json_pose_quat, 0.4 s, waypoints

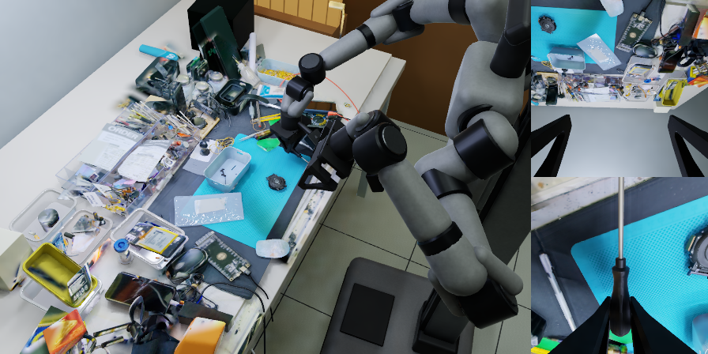R 425 -64 48, -1 1 -100, 39 92 1, 17. L 276 256 348, 57 2 -82, -1 100 1, 89. Camera 117 905 1068, 24 -62 -75, -93 -37 1
{"right": {"position": [0.425, -0.064, 0.048], "rotation": [0.007, -0.198, -0.980, -0.005], "gripper": 0.017}, "left": {"position": [0.276, 0.256, 0.348], "rotation": [0.299, -0.005, 0.954, 0.009], "gripper": 0.089}}

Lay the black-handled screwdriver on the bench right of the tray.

{"right": {"position": [0.433, -0.094, 0.049], "rotation": [0.003, -0.143, -0.990, -0.005], "gripper": 0.011}}
